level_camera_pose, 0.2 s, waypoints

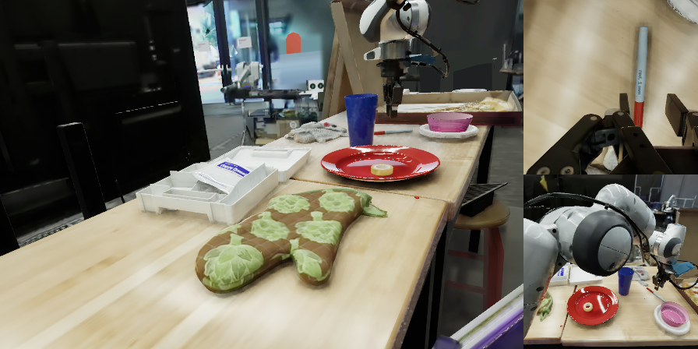R 400 203 1079, 0 100 -1, -8 -1 -100, 40. Camera 270, -3 32 95, 100 9 0
R600551520500600499492499400040

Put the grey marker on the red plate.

hold
